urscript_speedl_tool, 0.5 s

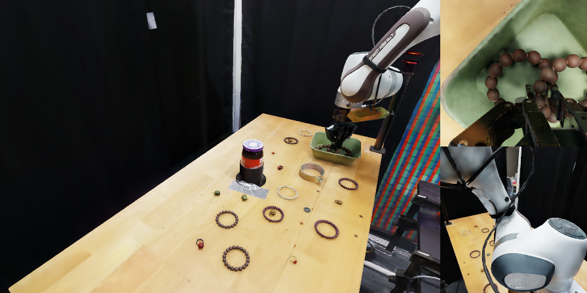R 460 446 781, 0 100 0, -96 0 -29, 23. Camera 484, 0 50 87, 100 1 0

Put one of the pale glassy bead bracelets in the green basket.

speedl(in_tool([-0.043, -0.002, -0.101, 0.00, 0.00, 0.00]), a=5)
rq_move(71)
